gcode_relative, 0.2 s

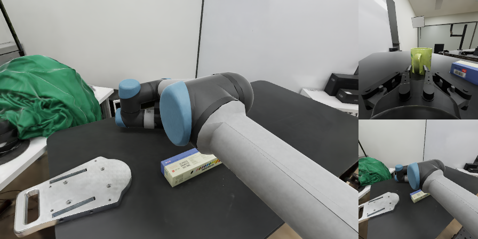R 670 -36 40, -50 -87 -4, -87 50 0, 32. Camera 144 380 475, 70 -47 -54, -53 -85 4

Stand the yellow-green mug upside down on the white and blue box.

G91 G1 X-1.0 Y-1.9 Z0.2 A0.0 B0.0 C0.0 S31.7
